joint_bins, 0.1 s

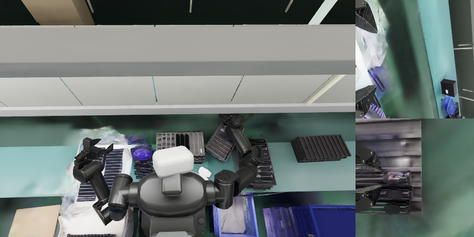R joints -45 -48 49 -75 14 52 62, 526 -466 80, 19 -9 -98, 77 -60 20, 27. L joints 12 15 45 -132 -18 55 -81, 376 442 245, 75 -31 -58, -37 -93 1, 92. Camera -91 -12 1440, 47 -2 -88, -2 -100 1

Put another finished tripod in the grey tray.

127 129 129 130 129 128 129 38 128 128 128 128 128 128 128 255
